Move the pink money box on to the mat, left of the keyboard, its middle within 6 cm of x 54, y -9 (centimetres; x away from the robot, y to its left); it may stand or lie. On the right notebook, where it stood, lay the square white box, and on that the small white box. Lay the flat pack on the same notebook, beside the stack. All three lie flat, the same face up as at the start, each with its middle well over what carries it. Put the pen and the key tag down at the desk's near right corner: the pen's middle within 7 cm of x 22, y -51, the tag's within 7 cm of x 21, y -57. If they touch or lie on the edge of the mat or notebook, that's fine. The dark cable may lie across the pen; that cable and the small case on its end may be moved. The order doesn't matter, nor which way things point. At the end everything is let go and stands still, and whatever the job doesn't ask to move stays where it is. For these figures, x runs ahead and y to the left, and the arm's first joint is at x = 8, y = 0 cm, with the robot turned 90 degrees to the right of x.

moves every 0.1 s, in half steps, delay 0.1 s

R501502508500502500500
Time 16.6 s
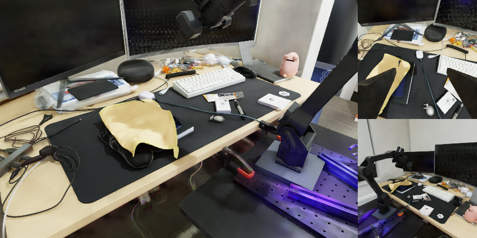C532 R503540426441564549564500577087

R502506534500508502500
R508512570503518504500
R519518604505526505500
R536526632507534507500
R559536657507540507500
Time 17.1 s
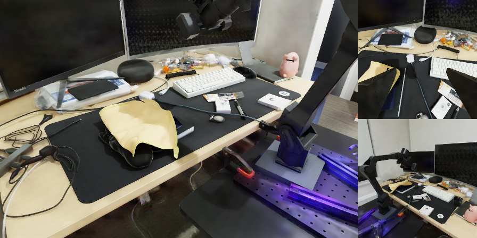C532 R506544442446561558574500567086

R587544672509546507500
R621550677511550506500
R654558671513552506500
R684564656513554506500
R709566633515554504500
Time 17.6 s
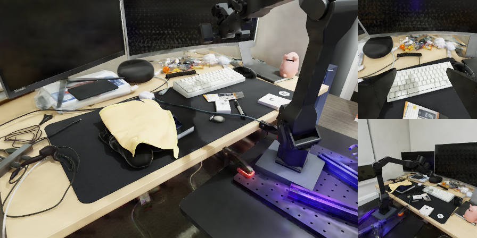C532 R536557484473553581595500531086

R729570606514554502500
R733570575512550502500
R728568543512548500500
R709564516512542498500
R684554498510538498500
